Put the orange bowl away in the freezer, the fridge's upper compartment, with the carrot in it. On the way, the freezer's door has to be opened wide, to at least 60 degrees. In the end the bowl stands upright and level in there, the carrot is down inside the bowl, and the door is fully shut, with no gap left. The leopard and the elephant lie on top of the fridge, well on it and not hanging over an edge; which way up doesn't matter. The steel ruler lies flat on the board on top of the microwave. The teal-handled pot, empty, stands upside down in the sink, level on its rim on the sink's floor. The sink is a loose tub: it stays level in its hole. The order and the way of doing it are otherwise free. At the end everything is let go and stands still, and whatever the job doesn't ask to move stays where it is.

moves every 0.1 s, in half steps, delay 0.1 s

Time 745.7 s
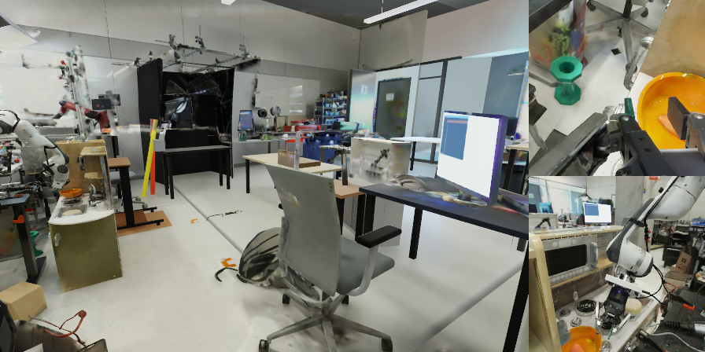C513 R077646780439556557556479580036e075510693

hold
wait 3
R503524514499502498500
R504546528
R501564533
R503578537501500497500
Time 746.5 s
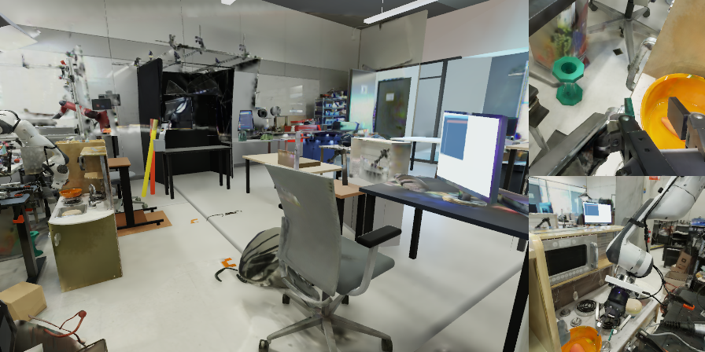C513 R076647781439556556555480581036e075511694

R505584537
R507586536503498501500
R501568532502502499500
R492550526
R494536519
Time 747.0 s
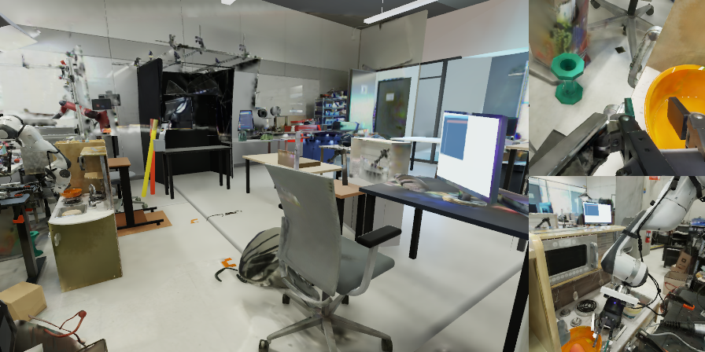C513 R074656785438556555554480582036e077518698

R502524516
R507520514
R509518514
R509518514
R509518514
R507516514
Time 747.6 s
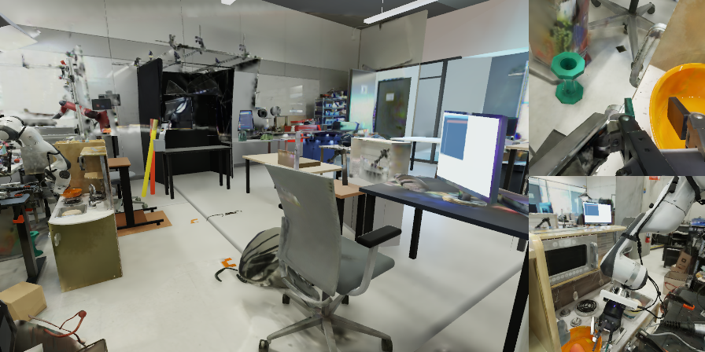C513 R073658785438556555554480582036e077520699

R504512511
R503508508
R503504501
hold
R503498497
